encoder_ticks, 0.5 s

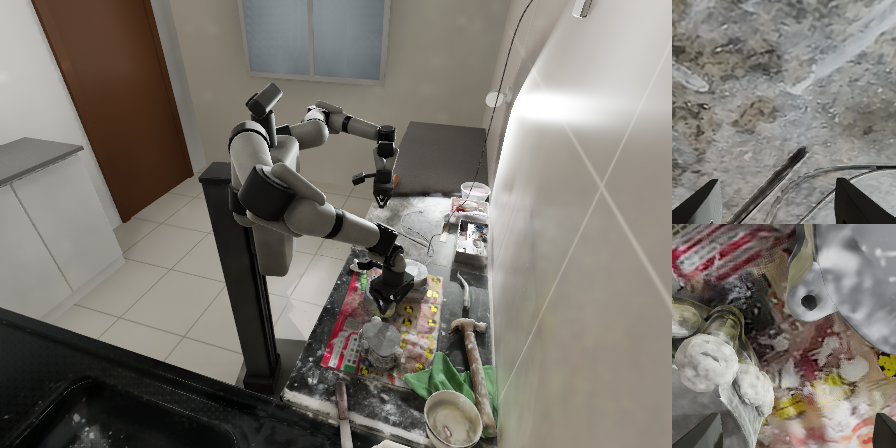R joints -86 63 -100 -108 -16 -8 -57, 387 -226 95, 0 -6 -100, 68 74 -4, 55. L joints -14 84 -7 -136 -15 -57 -85, 365 221 146, 0 -1 -100, 0 100 -1, 42. Torso joints 680. Base. Camera 311 -889 803, -8 82 -56, 100 10 0
1072,2767,907,822,1871,1961,1403,55,1889,3005,1971,497,1877,1403,1084,42,680,0,0,2048

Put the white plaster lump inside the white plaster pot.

1097,2656,925,633,1856,2177,1342,75,1889,3005,1971,497,1877,1403,1084,42,680,0,0,2048
